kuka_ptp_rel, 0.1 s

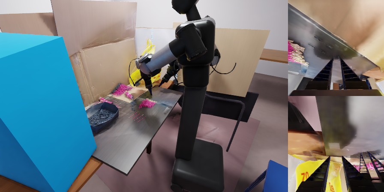R joints 22 -27 31 -137 12 68 125, 243 -187 34, 47 0 -88, 0 100 0, 40. L joints -64 9 -64 -63 65 82 2, 285 -62 8, -17 -7 -98, 40 -91 0, 28. Camera -85 1032 645, 32 -81 -50, -93 -37 0

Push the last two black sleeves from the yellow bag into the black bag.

R: GRIP(39.9)
L: PTP_REL {A1 0.00, A2 -0.03, A3 -0.02, A4 -0.01, A5 -0.05, A6 -0.09, A7 0.01}
L: GRIP(15.2)
